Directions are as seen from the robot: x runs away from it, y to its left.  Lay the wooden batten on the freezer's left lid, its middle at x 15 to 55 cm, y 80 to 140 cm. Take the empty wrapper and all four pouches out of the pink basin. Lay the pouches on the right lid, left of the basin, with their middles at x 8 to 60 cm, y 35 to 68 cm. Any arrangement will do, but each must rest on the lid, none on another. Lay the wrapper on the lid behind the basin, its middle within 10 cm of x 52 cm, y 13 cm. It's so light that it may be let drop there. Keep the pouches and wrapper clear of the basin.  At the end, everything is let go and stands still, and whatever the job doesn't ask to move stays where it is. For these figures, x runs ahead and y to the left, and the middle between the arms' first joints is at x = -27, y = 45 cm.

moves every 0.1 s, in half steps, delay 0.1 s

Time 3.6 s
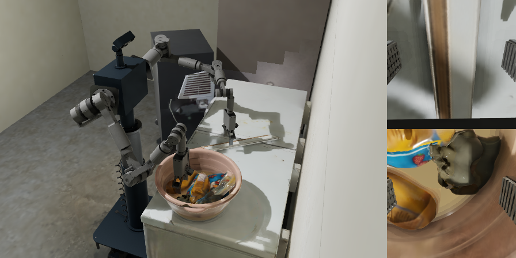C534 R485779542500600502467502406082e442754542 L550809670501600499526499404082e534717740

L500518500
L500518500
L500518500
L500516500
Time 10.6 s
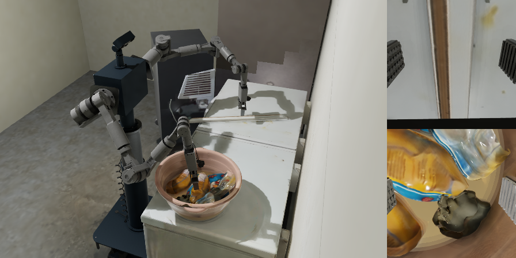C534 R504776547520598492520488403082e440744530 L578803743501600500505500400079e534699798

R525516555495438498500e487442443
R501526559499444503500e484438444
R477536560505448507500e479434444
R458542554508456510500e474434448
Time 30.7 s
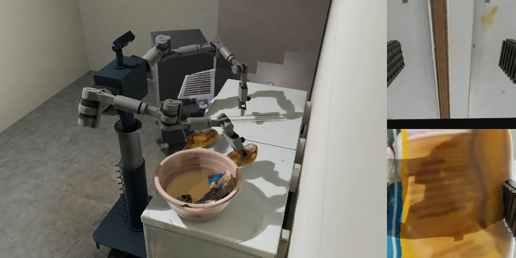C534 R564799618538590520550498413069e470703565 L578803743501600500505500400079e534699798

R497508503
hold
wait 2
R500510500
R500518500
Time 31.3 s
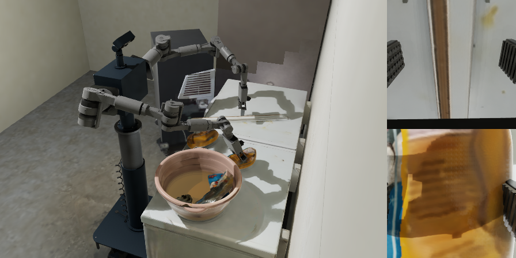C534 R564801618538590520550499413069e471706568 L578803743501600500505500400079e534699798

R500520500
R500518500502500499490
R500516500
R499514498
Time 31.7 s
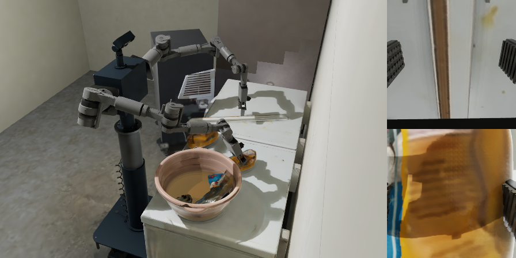C534 R564804618538590521549499413069e470708568 L578803743501600500505500400079e534699798

R498510501
R498504501500500500514
R497502499500500500513
R497502499500500500512
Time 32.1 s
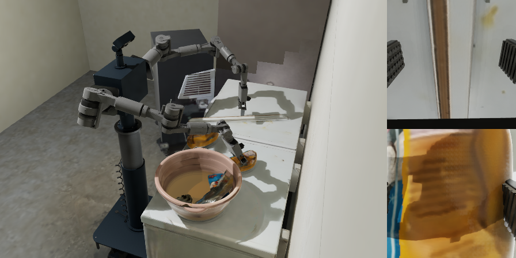C534 R564805618539590521549499413072e470708568 L578803743501600500505500400079e534699798

R497502499498500501507
R500502500
R501502502
hold
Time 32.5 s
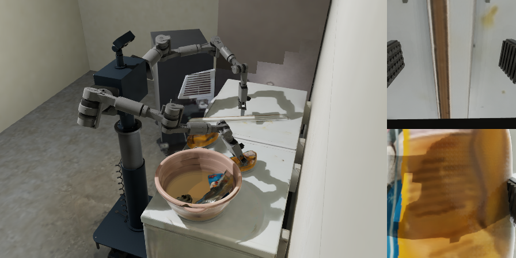C534 R564805618539590521549499413079e470708568 L578803743501600500505500400079e534699798

R494490496
R490478495
R490476495
R491474493
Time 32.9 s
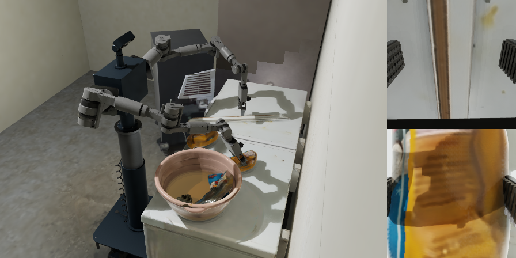C534 R563802618539590521549499413079e470706566 L578803743501600500505500400079e534699798

R496486495
R501496497
hold
hold
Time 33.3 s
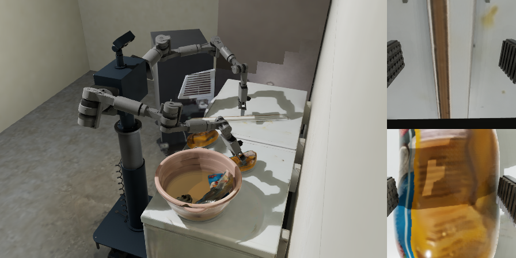C534 R562799617539590521549499413079e470704562 L578803743501600500505500400079e534699798

hold
R497492492e498496488
R493468469e491484459
R487436441502502499500e481470426
R480410416e468458401
R471392400498502494500e456450393
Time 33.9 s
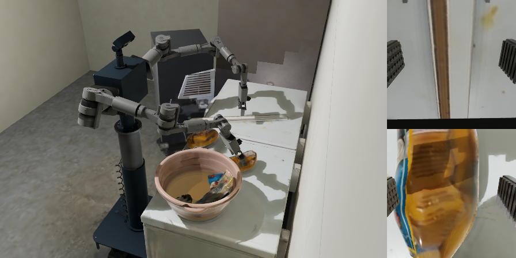C534 R559790609538590521549499413079e467700553 L578803743501600500505500400079e534699798

R469384394495504491500e448448393
R468390401493504492500e445452407
R472410419495502491500e450460429
R482446447495502493500e466476455
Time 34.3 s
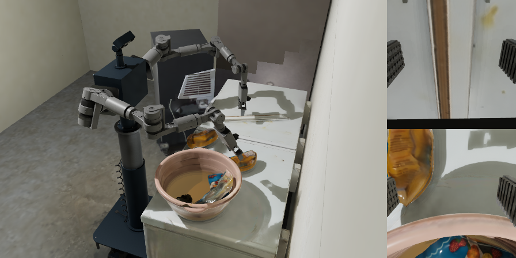C534 R551765586544588517547493412079e457690532 L578803743501600500505500400079e534699798

R494480479e488492485
R499496498
hold
hold
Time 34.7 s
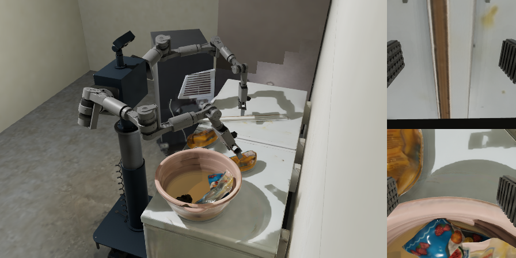C534 R551762583546588515546491412079e453688527 L578803743501600500505500400079e534699798

hold
R487518475496500501500e488506485
R447562413487500505500e460516449
R394608345476502509500e421522414
R348630313469500514500e395518400
R319624322470498517500e382508407
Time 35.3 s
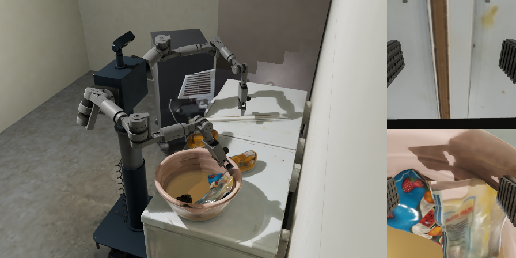C534 R535778561542591503547482414079e443690516 L578803743501600500505500400079e534699798

R328594359476498515500e395498428
R381554414485498512500e429494458
R451520467494498507500e474496486
R493502492
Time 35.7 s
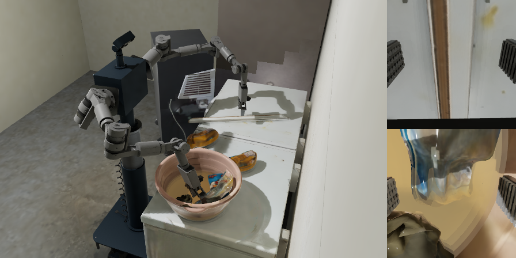C534 R506795535533594490550474418079e425691503 L578803743501600500505500400079e534699798

hold
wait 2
R506510500501498502500
R513520500501496504500
R511518500501498504500
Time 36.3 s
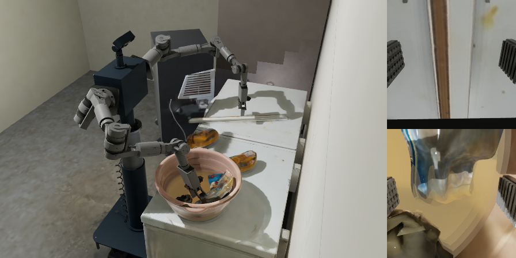C534 R506796535532594491552474419079e425691503 L578803743501600500505500400079e534699798

R508520499
R508524499
R506526498
R504518499
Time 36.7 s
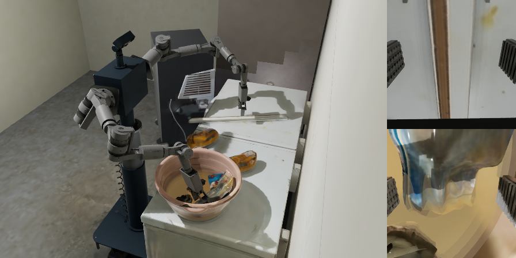C534 R509800535531595491553475419079e427695504 L578803743501600500505500400079e534699798

R504516499
R506518498
R504518499
R504516499
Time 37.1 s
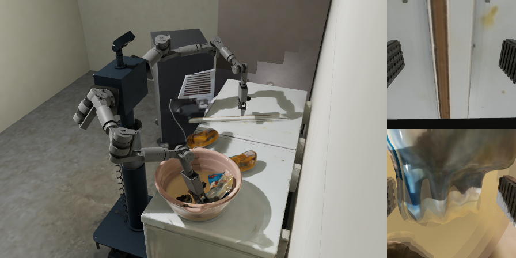C534 R510804535531595491553475419079e428697505 L578803743501600500505500400079e534699798

R504512499
R502510499
R500506500500500500460
R500502500500500500460
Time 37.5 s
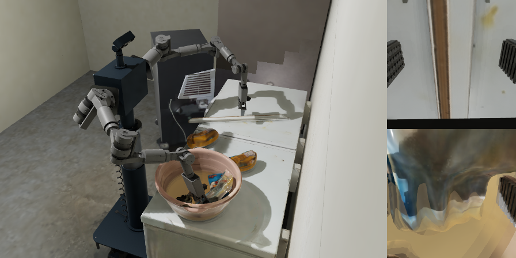C534 R510807535531595492553476419075e429699505 L578803743501600500505500400079e534699798

R502498499500500500460
R500500500500500500460
R499500498498500501460
R499488498
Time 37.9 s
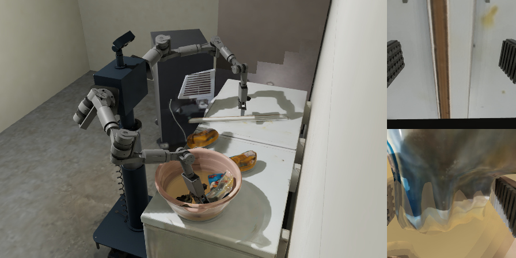C534 R510807535531595492553476419070e429699505 L578803743501600500505500400079e534699798

R502476499
R502472499
R500472500
R500482500
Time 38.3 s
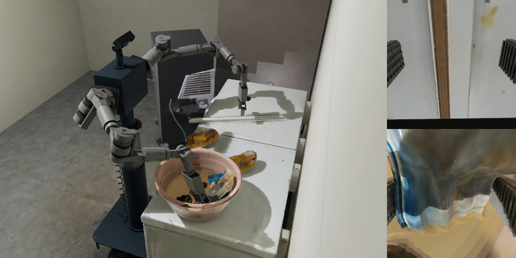C534 R510802535530595491553475419070e429697505 L578803743501600500505500400079e534699798

R500494500
hold
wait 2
R502480499501498502490e497488499
R503426497503496503490e490460495
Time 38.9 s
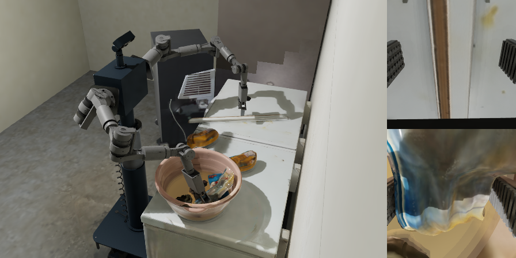C534 R510801535530595491553476419070e428694505 L578803743501600500505500400079e534699798

R502366499505494502490e478432491
R496338506506492500490e469420492
R490350512506490500490e466428495
R490398512504492500490e478454498
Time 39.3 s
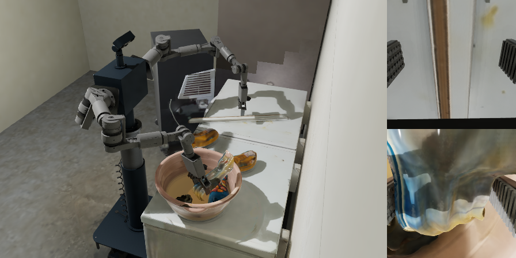C534 R508770536528596498559481422070e423682503 L578803743501600500505500400079e534699798

R499458503e491482499
R501492497
hold
hold
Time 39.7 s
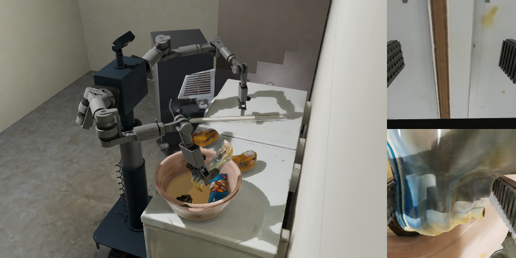C534 R508764537528596499560482422070e422678503 L578803743501600500505500400079e534699798

hold
R510498498499500498490e503502501
R543492489495498493490e517510506
R581484477491494488490e533518514
R610478468489494483490e546526521
R628476459487496481490e557532528
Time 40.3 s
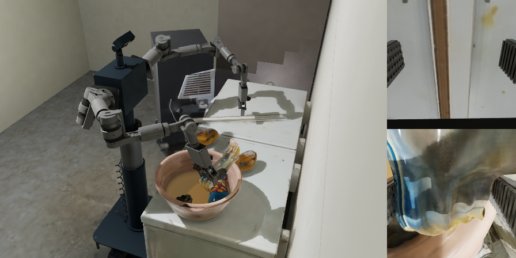C534 R524761532536593494561471426070e428681507 L578803743501600500505500400079e534699798

R632478458486496484490e567538537
R626484455484496487490e570540546
R611496455484498491490e570542551
R592512453486502497490e568542556
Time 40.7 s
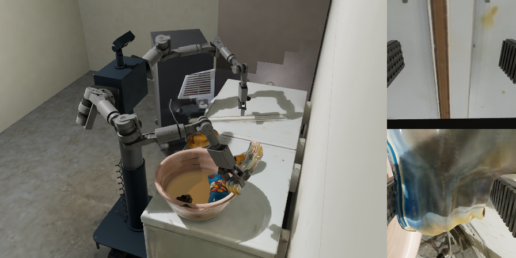C534 R548757522546588485559457432070e440688514 L578803743501600500505500400079e534699798

R570532465488500502490e563542560
R547546472490500508490e556538558
R527554481491500510490e545534554
R512554491493500511490e536528546
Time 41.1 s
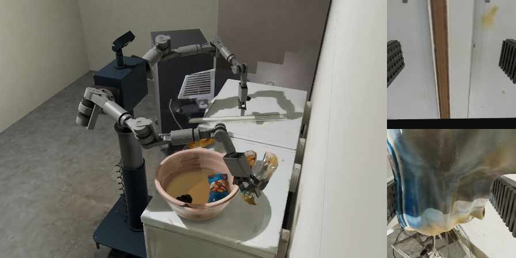C534 R561764513543587476561452436070e453696526 L578803743501600500505500400079e534699798

R500546496495498510490e526520535
R501528502498498507490e515512522
R500510500e508504510
hold
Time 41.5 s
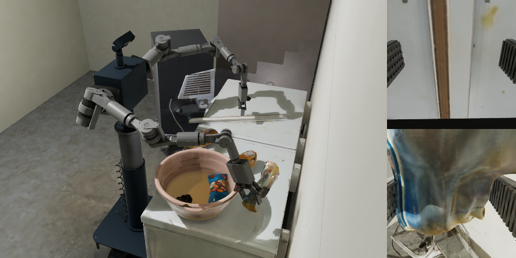C534 R562772512537589474564455438070e457700532 L578803743501600500505500400079e534699798

hold
hold
hold
R500500500500500500514
R500500500500500500512
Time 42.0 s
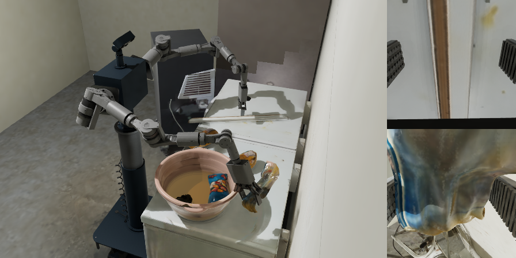C534 R562772512537589474564455438070e458700532 L578803743501600500505500400079e534699798

R500500500500500500511
R500500500500500500507
hold
hold
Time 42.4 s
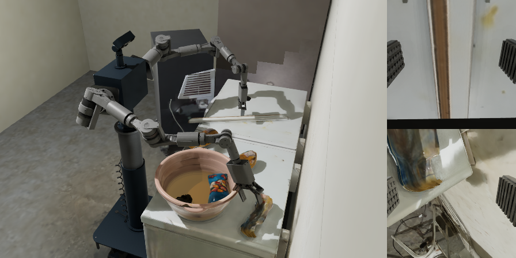C534 R562772512537589474564455438079e458700532 L578803743501600500505500400079e534699798

hold
R495488504
R491478505
R492474507
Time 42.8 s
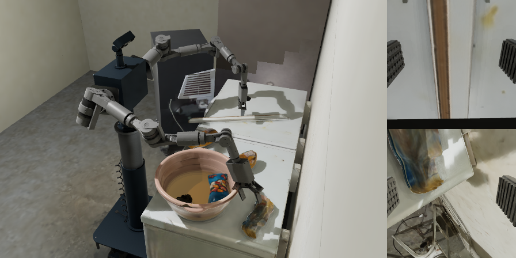C534 R561771513537589474565455439079e457700532 L578803743501600500505500400079e534699798

R494486502
R494486502
R492478507
R489476506
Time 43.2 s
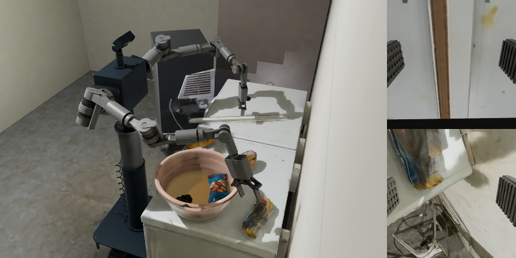C534 R560767514537589474565455438079e456698530 L578803743501600500505500400079e534699798

R495486504
R500496500
hold
hold
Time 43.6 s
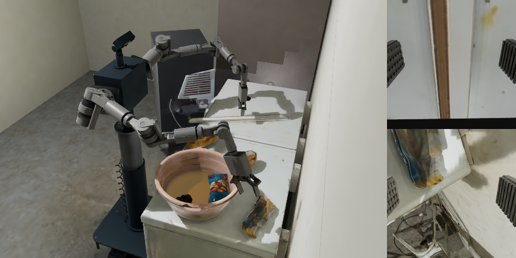C534 R559764515538589474565455439079e455697528 L578803743501600500505500400079e534699798

hold
R493502511501494502500e495500493
R475506541503474509500e487496481
R449512576507450519500e477492472
R425514596509438524500e470488466
R409514593511436524500e468486465
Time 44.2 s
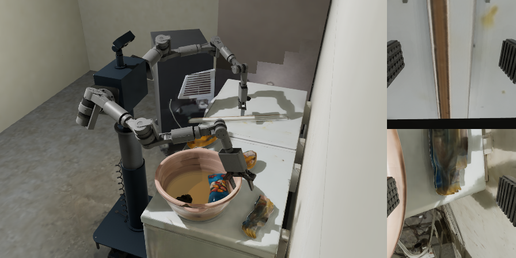C534 R551766528534593488583465457079e452696525 L578803743501600500505500400079e534699798

R412510579511444519500e472488470
R440506546507464512500e482494481
R477502513502488506500e494498496
R496500501
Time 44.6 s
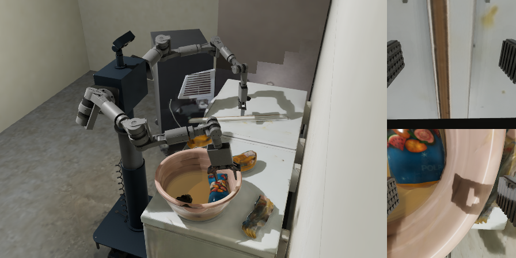C534 R536768542523597504597478488079e447694519 L578803743501600500505500400079e534699798

hold
hold
hold
R495518510505496502500e499510498
R483560536522488507500e497534497
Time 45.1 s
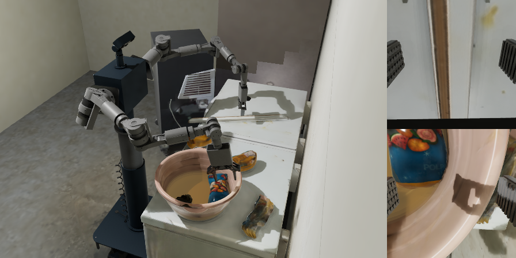C534 R535768542522597505597478488079e447695519 L578802743501600500505500400079e534699798

R470598556536482510500e493560494
R464612558541484508500e490574495
R471596549540488504500e486568497
R484562525526496501500e491544499
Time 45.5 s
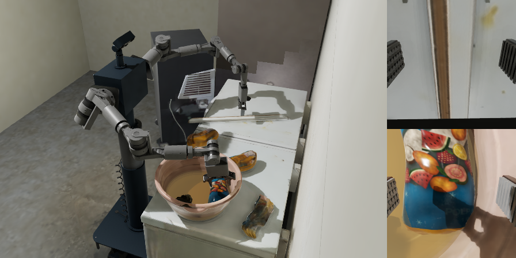C534 R530787554515593533599485496079e445705518 L578802743501600500505500400079e534699798

R494524507509500501500e496518500
R496504500
hold
hold
